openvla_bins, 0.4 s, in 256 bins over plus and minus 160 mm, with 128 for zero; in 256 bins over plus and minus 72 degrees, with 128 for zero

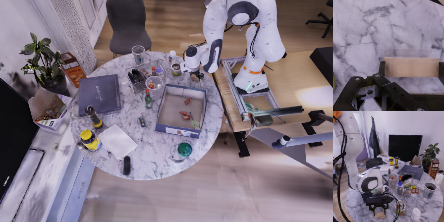R 218 -255 1465, 21 26 94, 78 53 -33, 75. Camera 1136, 0 -53 -85

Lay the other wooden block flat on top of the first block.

128 128 129 128 128 128 255
